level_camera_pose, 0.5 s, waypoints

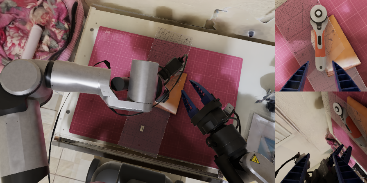R 166 730 163, -45 25 86, -33 84 -42, 49. L 78 806 192, 24 94 24, 69 1 -72, 49. Camera 891, 1 98 21, 100 -1 0
R542682291455525586467584458049 L520702298524594524569501428049

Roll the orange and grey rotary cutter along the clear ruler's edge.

R542682291455525586467584458050 L522716302524594524570500429050
